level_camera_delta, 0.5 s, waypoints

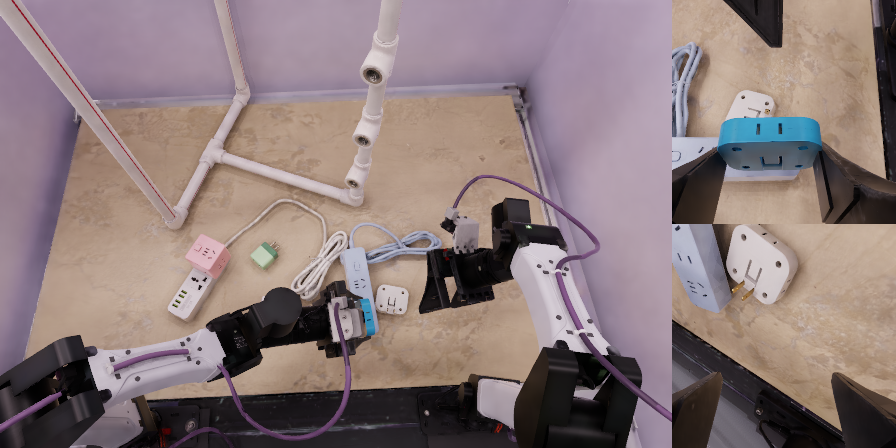R 195 819 208, -54 84 4, 82 51 24, 81. L 47 788 171, 93 31 19, 15 14 -98, 65. Camera 909, 0 91 41, 100 0 0

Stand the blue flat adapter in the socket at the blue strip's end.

R495490502500500505499 L504520504510497497486
